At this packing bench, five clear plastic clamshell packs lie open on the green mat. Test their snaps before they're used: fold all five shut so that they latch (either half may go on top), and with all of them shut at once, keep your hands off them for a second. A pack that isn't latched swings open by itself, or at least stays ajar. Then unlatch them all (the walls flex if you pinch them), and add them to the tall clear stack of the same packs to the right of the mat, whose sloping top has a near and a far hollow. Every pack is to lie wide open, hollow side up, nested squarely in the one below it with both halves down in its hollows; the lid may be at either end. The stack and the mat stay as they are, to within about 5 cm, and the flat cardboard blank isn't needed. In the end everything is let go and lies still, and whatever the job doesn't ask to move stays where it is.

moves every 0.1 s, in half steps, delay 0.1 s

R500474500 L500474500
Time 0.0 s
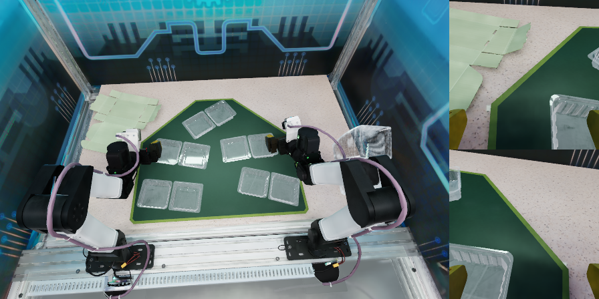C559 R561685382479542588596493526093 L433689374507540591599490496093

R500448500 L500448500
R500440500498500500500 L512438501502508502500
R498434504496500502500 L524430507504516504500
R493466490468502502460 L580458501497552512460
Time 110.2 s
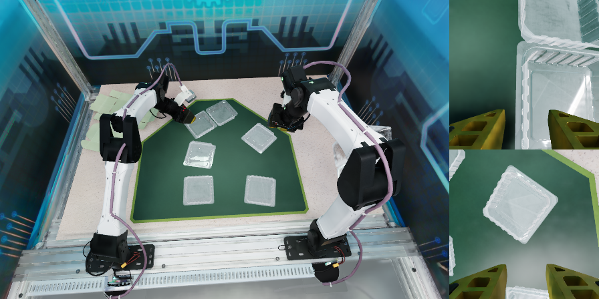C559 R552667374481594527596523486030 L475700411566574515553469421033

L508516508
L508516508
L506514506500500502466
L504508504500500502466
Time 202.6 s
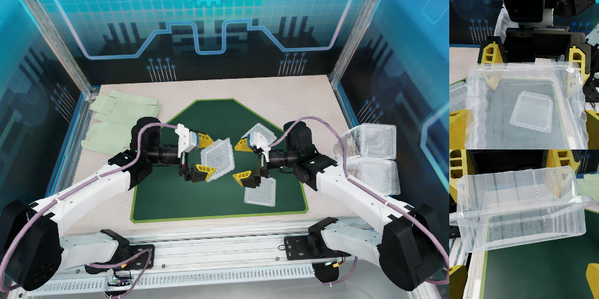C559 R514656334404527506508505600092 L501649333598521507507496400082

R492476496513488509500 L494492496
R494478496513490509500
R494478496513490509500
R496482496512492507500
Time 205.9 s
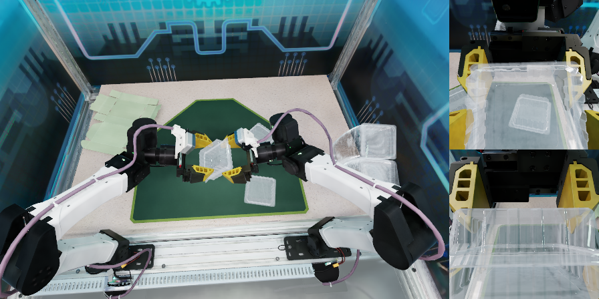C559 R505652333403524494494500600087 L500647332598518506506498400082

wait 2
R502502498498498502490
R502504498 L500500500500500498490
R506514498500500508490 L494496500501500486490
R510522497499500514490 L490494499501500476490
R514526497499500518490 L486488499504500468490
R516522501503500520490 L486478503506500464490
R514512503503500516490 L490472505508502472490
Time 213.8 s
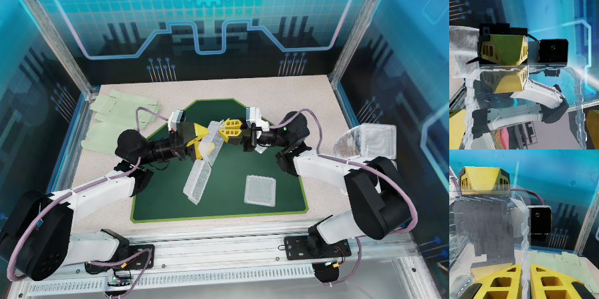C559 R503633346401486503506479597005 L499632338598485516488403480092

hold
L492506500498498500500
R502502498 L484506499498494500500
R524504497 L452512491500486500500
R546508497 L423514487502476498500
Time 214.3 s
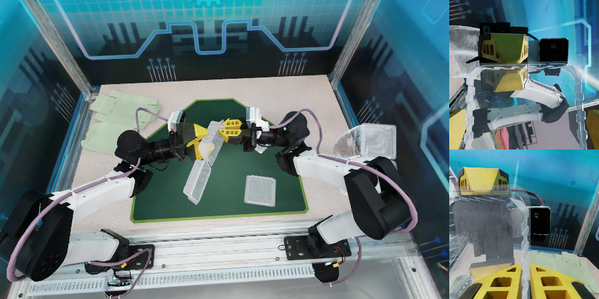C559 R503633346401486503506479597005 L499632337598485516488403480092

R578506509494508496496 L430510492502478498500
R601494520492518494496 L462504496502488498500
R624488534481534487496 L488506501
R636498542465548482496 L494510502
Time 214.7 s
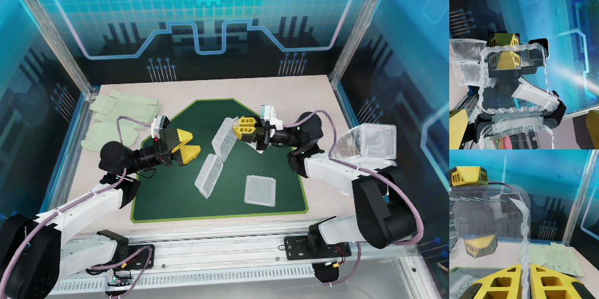C559 R513634350401488511514480597005 L489633335595483525489403477092

R644518541449558481496 L503518512500496506500
R644534539437562482496 L513524521503496512500
R655540529428572490496 L544544543516494527500
R667536518424582495496 L572562564526492542500
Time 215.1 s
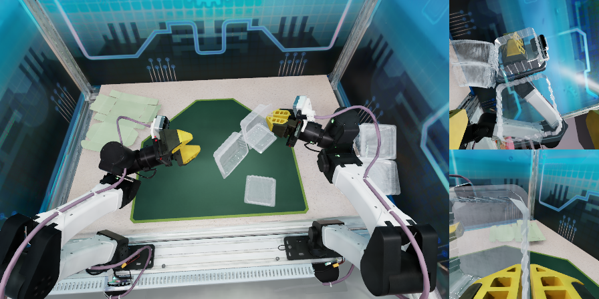C559 R536631356409499542542492590005 L489633335595483525490404475092

R673536494420590505496 L596576570539494554500
R674534476419594515496 L600588564546492563500
R669534452420596529496 L605610552558500574500
R662532434421600541496 L610628543565508584500
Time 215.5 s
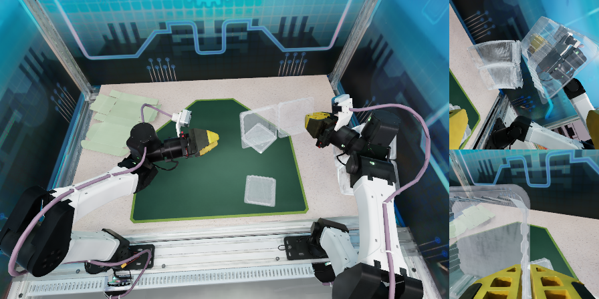C559 R569634358445523581584520551005 L506641342598501521510411456092

R645526419431602556496 L607640526573522591500
R630518412440602564496 L600644508576536595500
R616514405454602571496 L581642481578550595500
R606508402463604574496 L569640458580560595500
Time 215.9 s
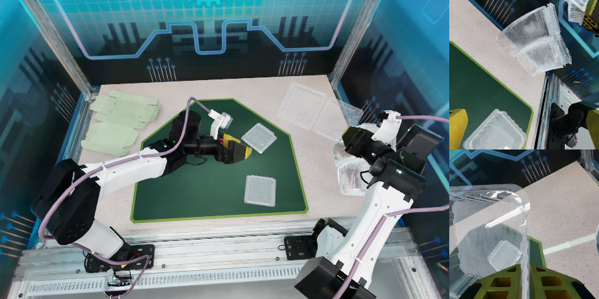C559 R596637347488544589587548488005 L526655345594530514530441425092

R601502392479614583496 L546634431582580597500
R597496382491622588496 L531628412584598599500
R576494400499608578496 L513622425565584584500
R555494425502586566496 L494624440544566567500
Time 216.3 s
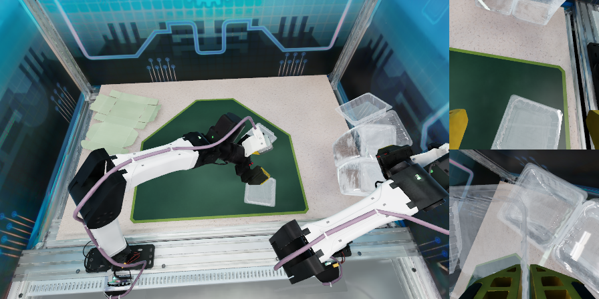C559 R616637328526557578540567438005 L540668335579562501510489401092

R528506470503548550496 L478630465523538549500
R516512493504524538496 L483622487510520535500
R512518507506510528496 L486586495505510522500
R509518513509504523496 L488562497503506516500
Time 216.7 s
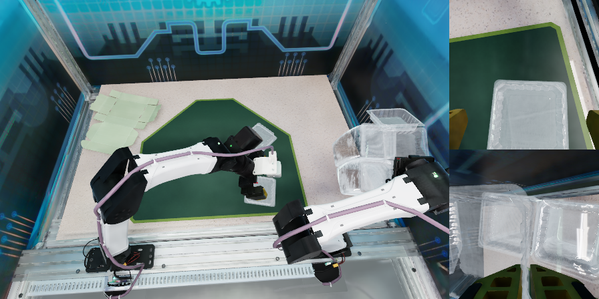C559 R621640322531565569506572430005 L541682330565576496490503401092

R505512512507502514496 L488544495501504512500
R503508510507500510496 L488540493499504512500
R503502510508500506496 L489540491499504512500
R503500510508500506496 L489540491497504512500
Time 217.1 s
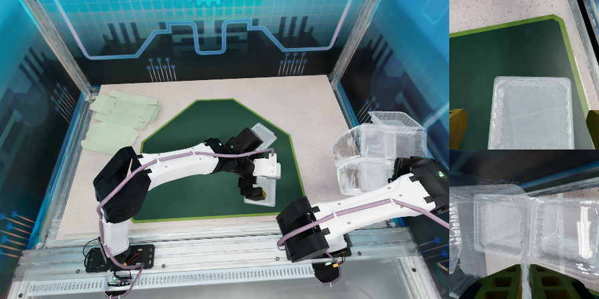C559 R621642322528567569500572430005 L541683330564577497489505401092

R503500510508500506496 L489538491497502512500
R503498510508500504496 L491530491497502510500
R503498510508498504496 L492516494498500506500
R502494508508498500496 L494506496
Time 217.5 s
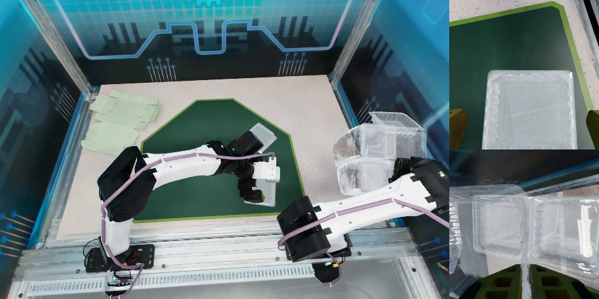C559 R622643322527567569497572431005 L540688330561579496488504401092

R504492508506498498496 L494502498
R502494504 L496502498
R502494502 L496500498
hold
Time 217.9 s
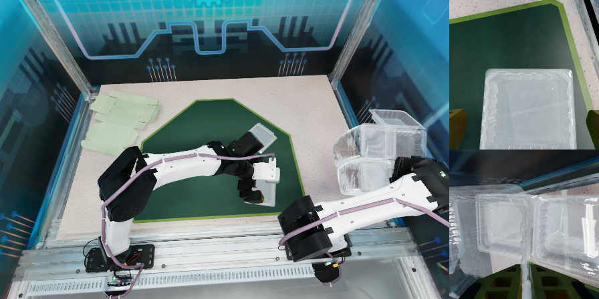C559 R622642323526566571497574433005 L540688329561579496488504401092

hold
hold
hold
hold
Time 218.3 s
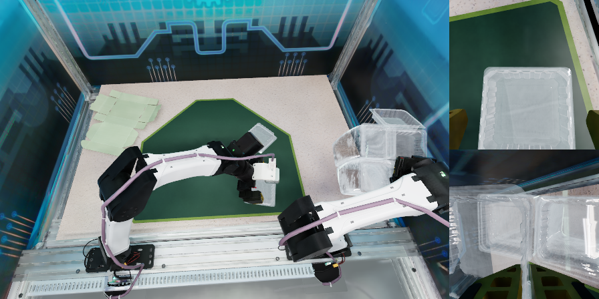C559 R622642323526565571498574433005 L540688329560580495488504401092

hold
R502510502496498506496
R504520506493498510496
R501536510489496515496
R503548510485496519496
R502558496483498515496
R503560484481498511496
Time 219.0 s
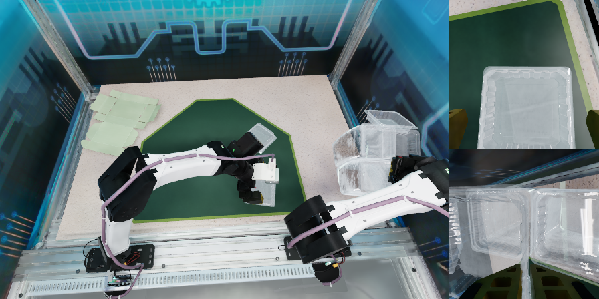C559 R622647326518569570494572431005 L539689329560580495488503401092

R500558472482500503496
R498550464482498495496
R499546456483498489496
R497538454483498483496
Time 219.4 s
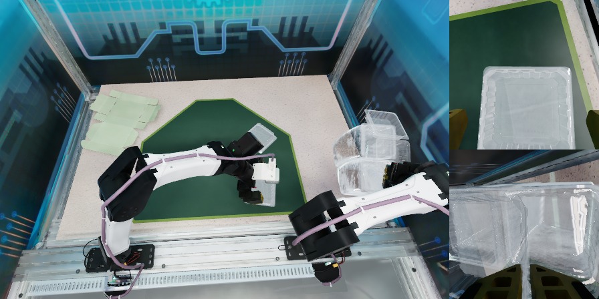C559 R622656323513574566490567427005 L539689329560580495488503401092

R495528454485498479496
R495526456485498479496
R496522464487498483496
R496522474489496489496
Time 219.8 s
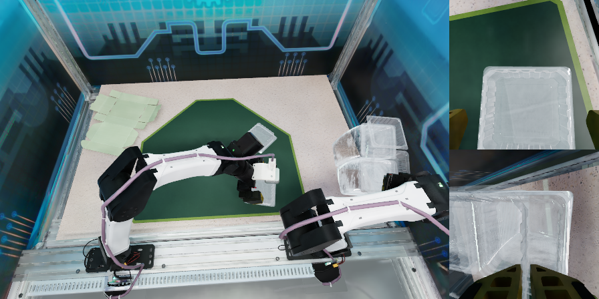C559 R621660318520575563494565424005 L539689329560580495488503401092

R497518482488498495496
R499516486488500499496
R499512488490500499496
R499510490492500500496
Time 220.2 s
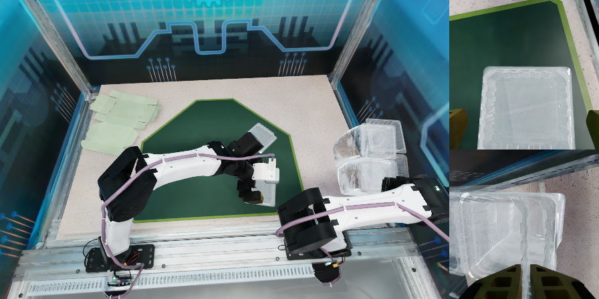C559 R621662316521576561495564423005 L539689329560580495488503401092

R499510490492500500496
R499510490492500500496
R499508490492500500496
R499508490492500500496
R496508492494500500496
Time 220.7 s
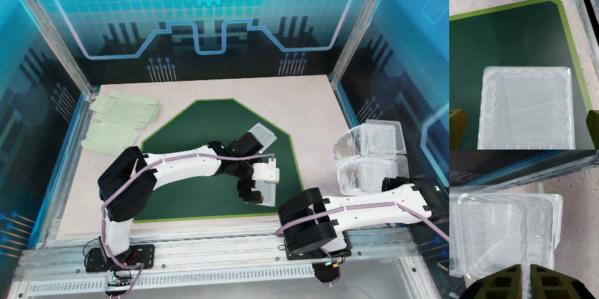C559 R621662316521577560495563422005 L539689329560580495488503401092

R496506494
R496504496
R496500500
R496500500
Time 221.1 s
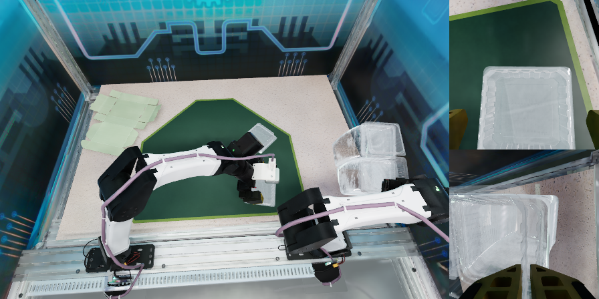C559 R621663315521578559495561421005 L539689329560580495488503401092

R496500500
hold
R496500500
R496500500
hold
R496500502
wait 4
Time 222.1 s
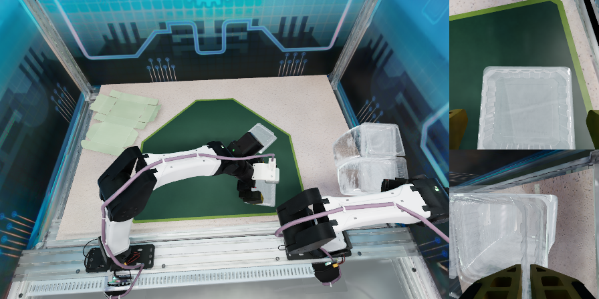C559 R621663315521578559495561421005 L539689329560580495488503401092

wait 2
R500502500500500502496 L504504502
R500504500 L508510502498502502500
R502508502498500506496 L510514503
R502514504496500508496 L512516505
R502518504494500508496 L512516505
R502520504494500506496 L512516505
R504522506494500506496 L512518505
R508524506494500504496 L512518505
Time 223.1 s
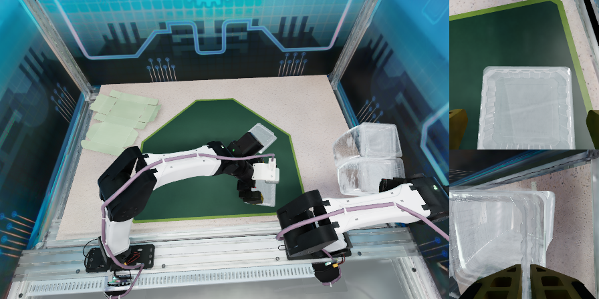C559 R620664315519580557494558419005 L539689329560580495488503401092

R509522509494500502496 L512520505
R511520509494500500496 L510516503498502502500
R512516507 L508512500
R512512507 L508510500498502502500
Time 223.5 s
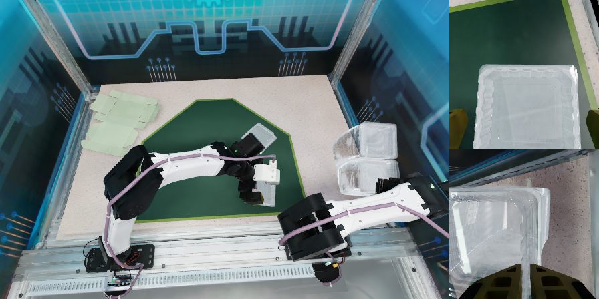C559 R619667316517582554493556417005 L540692329558581494488502401092

R510510505 L506514500
R510510503 L504516500
R510510503498502500524 L500518498498500504500
R510510503498502500524 L502516498
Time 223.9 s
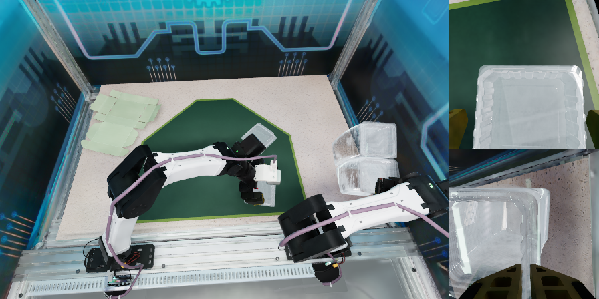C559 R619668316517582554494556417008 L541694330558582494488501401092

R510508501498502500517 L502514498
R512502501 L502512498
R507486488 L502508498
R499472476 L502506498
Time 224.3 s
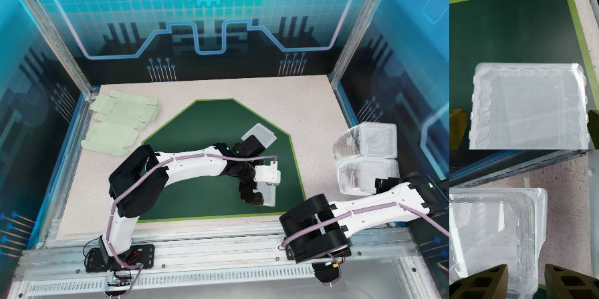C559 R620669316516583553492554416027 L541695330557582493488500401092

R496454472 L502506498
R487436475 L502506498
R484416497500492498500 L502506498
R481408515500492500500 L502506498
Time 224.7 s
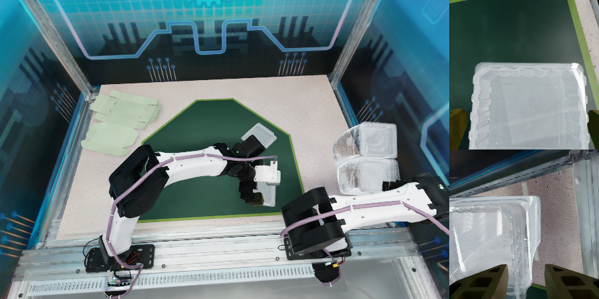C559 R622664312520584551490553416027 L541695330557582493487500401092

R480410525500494502540 L502504500
R480418529496498504540 L502502500
R482430529494506508540
R484434531492508508526
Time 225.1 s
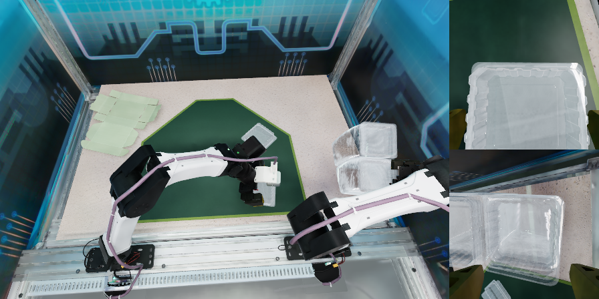C559 R622652316521583552497554416066 L541696329556582493487500401092

R488446525492512506516
R491454517492514504500
R494472504492514504500
R496482494494512504500
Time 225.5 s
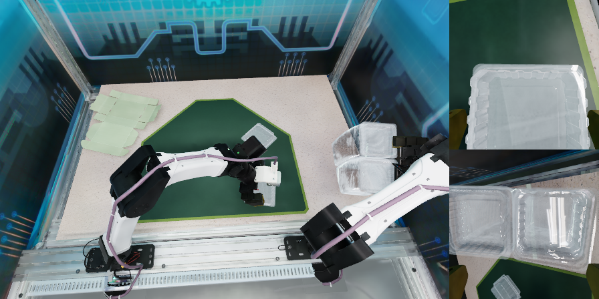C559 R620642324520584550497552414092 L541696329557582493487500401092

R497490490496510504500
R495490490496506502500
R492488492
R492486494
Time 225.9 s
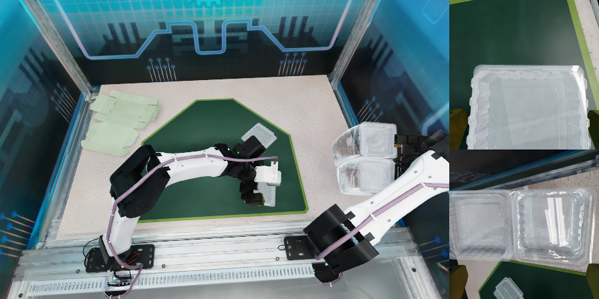C559 R621642324521585548492550414092 L541696329557582493487500401092

R494488494
R496494496
R496500498
hold
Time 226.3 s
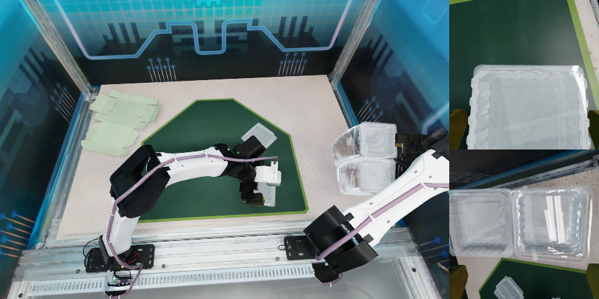C559 R620640323521586547492549413092 L541696329557582493487500401092

hold
hold
hold
R479502515504482498500 L498502500498500502475
R458506528508466496500 L498500500498500502475
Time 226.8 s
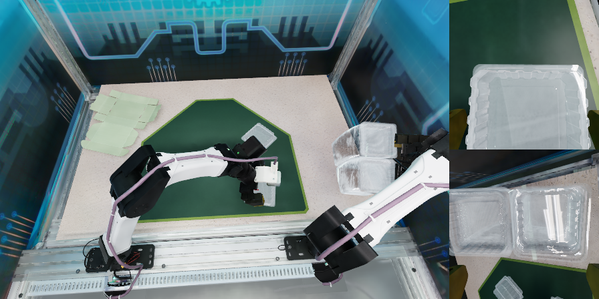C559 R620641323520586547492549413092 L541696329557582493487500401088

R421512547517436491500 L500500500500500502484
R388518563523412487500 L500500500500500502486
R367518572533394484500 L498486502500500502486
R363512578541386482500 L496474502500500502486
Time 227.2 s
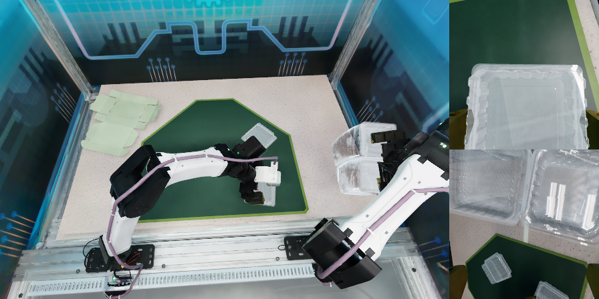C559 R606643329507584554519552417092 L541696329557582493487500401082

R361510574551380481500 L488432501
R355508571559376482500 L482392501
R354504563567376480500 L469352512499496490490
R350498559575376483500 L459320522499494478490
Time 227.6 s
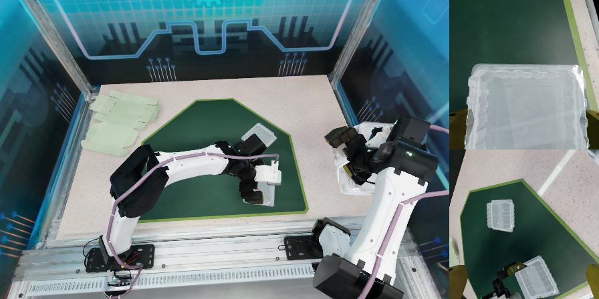C559 R583648338474574562563561453092 L540693329554584491487498401082

R351492545583380485500 L425300540495480446490
R352490535589382487500 L405294554491470419490
R354486521597386490500 L382314537490472407490
R355482511603388494500 L388326523496480402490
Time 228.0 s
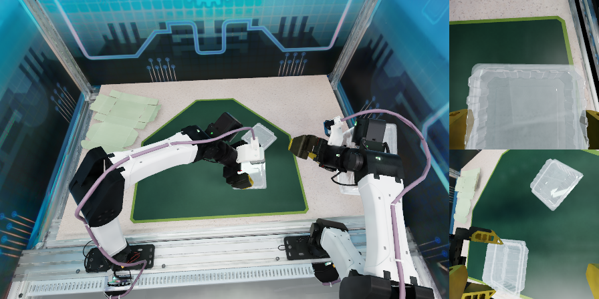C559 R559652342440559554576562517092 L526671336570571498502495400082

R358482497610394499500 L404352494508494406490
R360480490616396503500 L409370472517502415490
R364480470626398508500 L424386459524508427490
R365476454635398514500 L435396456528510438490
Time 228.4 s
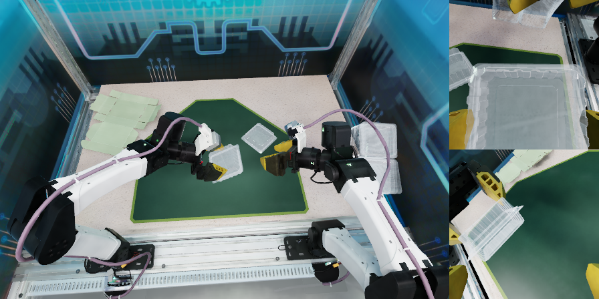C559 R536654339415540535551540576092 L506659337591541507513489401082

R384478461607420516500 L464408468527512454490
R403474474577442517500 L483426477522512467490
R432470490549460515500 L497438486519510479490
R448476495527470512500 L495452488515508485490
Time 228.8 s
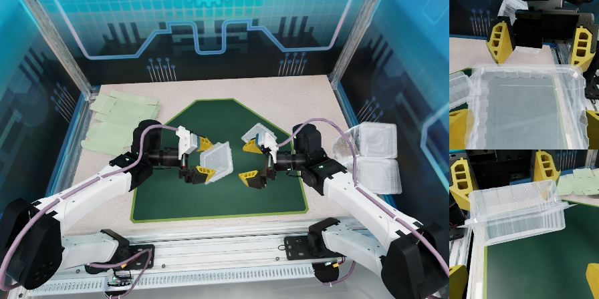C559 R518656334405528511514508599092 L501652333597523508510492401082

R470474498519480509500 L493462490513506489490
R482466499519484511500 L493466490513504491490
R492468496517488511500 L492470492510502493490
R494474496515490511500 L494480494508502494490
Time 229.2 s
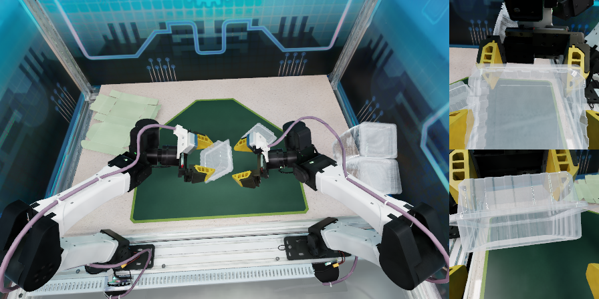C559 R514656334404527506507505600092 L500649333598519506507496400082

R494476496515490509500 L496492498
R494476496513490509500
R496480498511492509500 L500504502
R498486498508496506500
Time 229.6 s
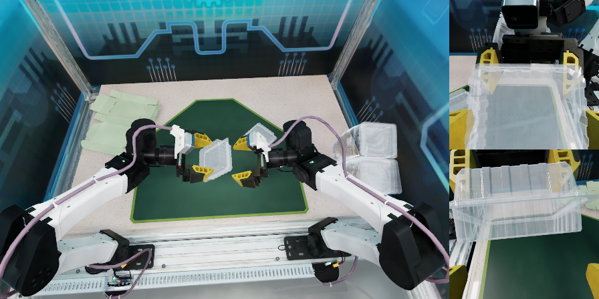C559 R513654333403525504504501600092 L500646332599516506506499400082

R500492500506498504500
hold
hold
R502506500
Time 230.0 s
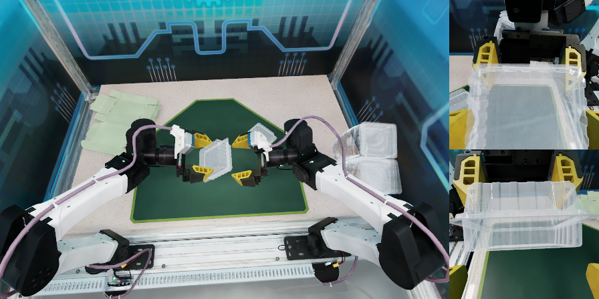C559 R513652333402522502502497600092 L500646332599516506506499400082

R502506500
R502506500
R502506498
R500506498
R502506500
R502506500
R490504501496498498500
R478502503496494496500
R466500502494490496500
R458492501496488498500
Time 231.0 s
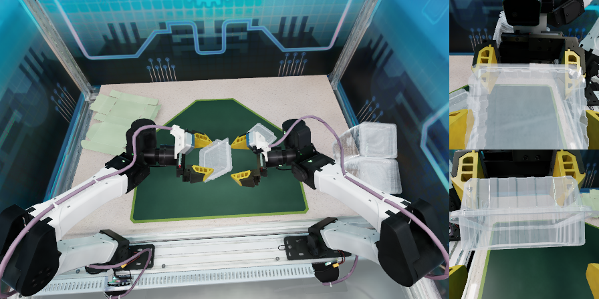C559 R511653333403522500500499600092 L500646332599516506506499400082

R462488498498488498500
R468488496500490498500
R480488499
R488492501
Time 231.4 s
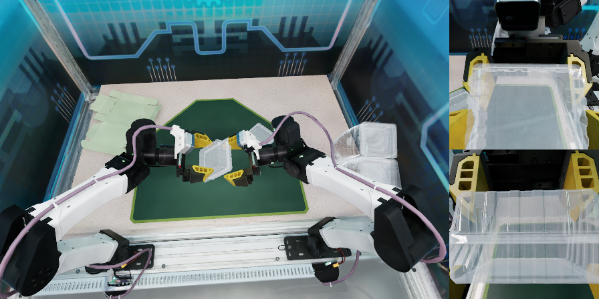C559 R506653332403523494494500600092 L500646332599516506506499400082

R494494502
R494494502
R494494502
R494494502
R494494502
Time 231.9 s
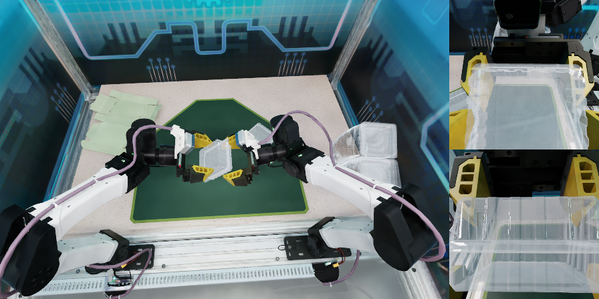C559 R506653332403523493493500600092 L500647332598516506506498400082

R496496500
hold
hold
hold
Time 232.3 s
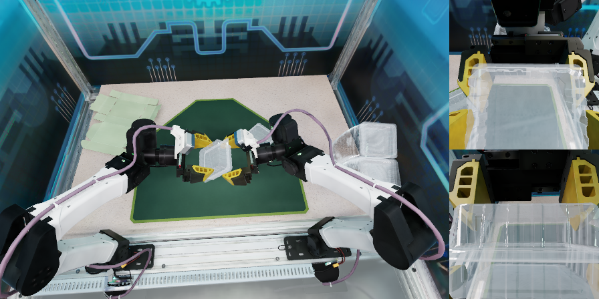C559 R505652333403524493493501600092 L500647332598517506506498400082

hold
hold
R500498500500500502474
R500498500500500502474
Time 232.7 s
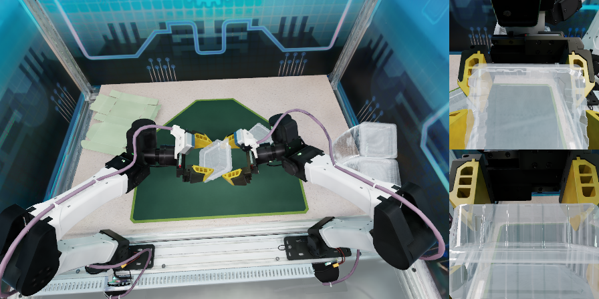C559 R505652333403524493493501600090 L500647332598517506506498400082

R500498500500500502480
R500498500500500502481
R500498500500500502481
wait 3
R500500500
R502502500 L500498500500500496490
R504512500499500510490 L494496500501500486490
R508520500499500516490 L488494499501500476490
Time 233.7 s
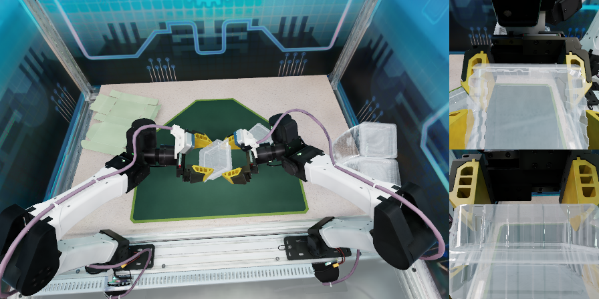C559 R505652333403524493493501600086 L500647332598517506506498400082

R512528499499498518490 L486494497502500468490
R512530499499498516490 L484488497502500466490
R508518498501498512490 L486480497506500472490
R506510496504498508490 L488476495505498478490
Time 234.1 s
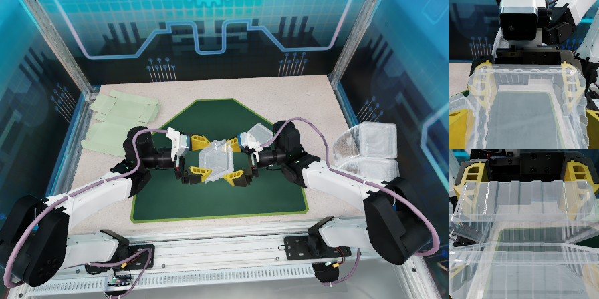C559 R506656333401516494494502600086 L499648332600505505505496400082

R506508496 L491478491505498486490
R506514494 L494488492500498492490
R510520495498500498514 L496494492
R516522493496502498508 L496498492
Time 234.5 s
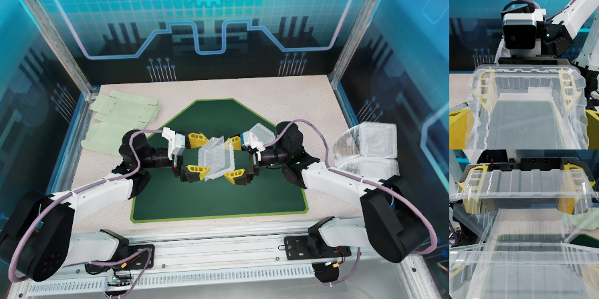C559 R506654334401512494494499600086 L498646333600499506506499400082

R550520497498510498507 L496500492
R578514501500516500500 L498500494
R596496508506524506500 L498494498494500496490
R596486508508526508500 L500492500482500495490
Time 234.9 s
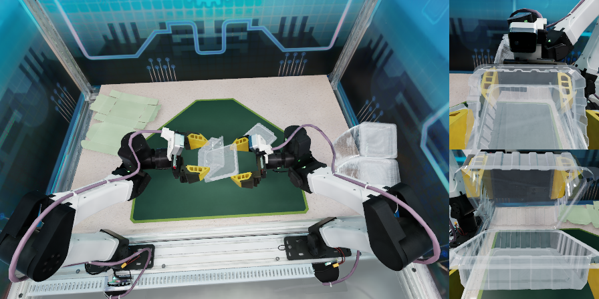C559 R514655334401510500499498600093 L497645332600498506506496400082

R579466519509528511500 L502484502456504491490
R566444534511530513500 L504482504433504488490
R529426544511518517460 L508474508405506482490
R501420548511506519460 L509468517385506477490
